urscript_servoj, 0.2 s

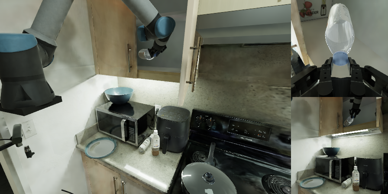R joints -232 -58 100 -143 -33 -91, 665 -291 766, 72 43 -54, 62 -76 21, 30. Camera -307 -546 789, 90 30 -32, 32 -95 0
servoj([-4.0418, -1.0183, 1.7395, -2.4878, -0.5838, -1.5884])
rq_move(165)

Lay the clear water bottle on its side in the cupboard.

servoj([-3.9636, -0.8871, 1.6406, -2.6153, -0.5897, -1.5828])
rq_move(255)
